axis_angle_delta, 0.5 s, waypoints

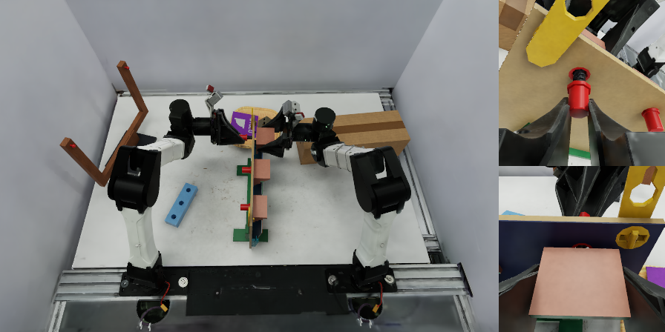R 396 -24 184, 4 100 2, 100 -4 0, 64. L 398 43 186, -4 -100 -1, -79 2 61, 16. Camera -161 5 959, 51 1 -86, -1 -100 -2

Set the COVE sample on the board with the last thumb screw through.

right position: 0.0 0.0 0.0; gripper: 2.3
left position: 0.1 -0.1 0.2; rotation: 0.04 1.00 0.02 29.0; gripper: 0.0
